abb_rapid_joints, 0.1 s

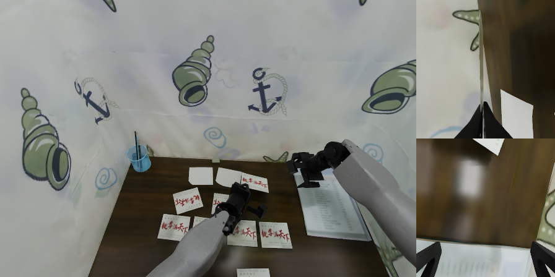R joints -18 -40 26 85 31 -4 73, 593 -288 94, 16 31 -94, 97 13 21, 90. L joints 5 16 -43 -91 -71 12 15, 549 -85 83, 79 -48 -38, -35 15 -92, 1. Torso joints -231. Base. Camera 160 60 808, 66 0 -75, 1 -100 0
T_ROB_R: MoveAbsJ [-18.3,-39.6,25.6,84.8,30.8,-3.8,73.2], vmax, fine, tool0;
T_ROB_R: g_MoveTo 90.0;
T_ROB_L: MoveAbsJ [4.6,16.1,-43.2,-91.3,-71.0,11.6,15.0], vmax, fine, tool0;
T_ROB_L: g_MoveTo 1.1;
Set_torso [-230.9];
Set_base [0.0,0.0,0.0];

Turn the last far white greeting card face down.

T_ROB_R: g_MoveTo 89.9;
T_ROB_L: MoveAbsJ [4.6,15.9,-43.2,-91.3,-66.9,11.6,14.1], vmax, fine, tool0;
T_ROB_L: g_MoveTo 0.0;
Set_base [-0.1,0.1,0.0];
